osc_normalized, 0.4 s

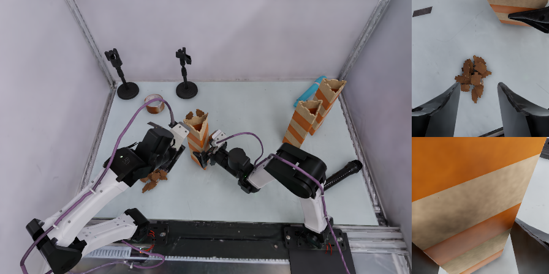R 315 91 99, 65 76 -3, 76 -65 0, 73. L 214 199 216, 68 -17 -72, -50 -82 -28, 43. Camera -184 21 963, 53 6 -85, 4 -100 -4

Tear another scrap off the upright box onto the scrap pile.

[0.000, 0.000, 0.000, 0.000, 0.000, 0.000, -0.56, 0.093, -0.568, 0.435, 0.076, -0.182, 0.163, -0.03]
